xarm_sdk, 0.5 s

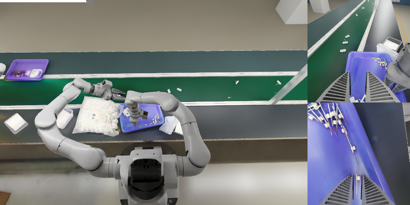R 437 87 21, 0 -1 -100, -98 18 -1, 18. L 567 174 220, 18 -75 -64, -96 -27 4, 36. Camera -183 -16 1326, 53 -2 -85, -2 -100 1
right.set_servo_cartesian([436.7, 86.5, 20.6, -179.7, -0.5, -100.4])
right.set_gripper_position(125)
left.set_servo_cartesian([567.4, 173.8, 219.6, 176.1, -50.3, -71.4])
left.set_gripper_position(255)

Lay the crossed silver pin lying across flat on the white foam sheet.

right.set_servo_cartesian([437.5, 85.5, 19.3, -179.8, -0.4, -100.3])
right.set_gripper_position(137)
left.set_servo_cartesian([567.6, 173.7, 219.8, 176.1, -50.3, -71.4])
left.set_gripper_position(262)
